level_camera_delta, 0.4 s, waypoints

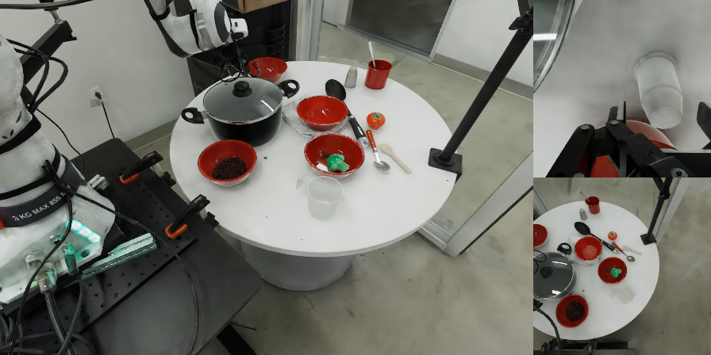R -122 533 968, 21 94 25, -77 0 63, 68. Camera 594, -3 75 66, 100 4 0

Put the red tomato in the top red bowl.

R559434470500501500499
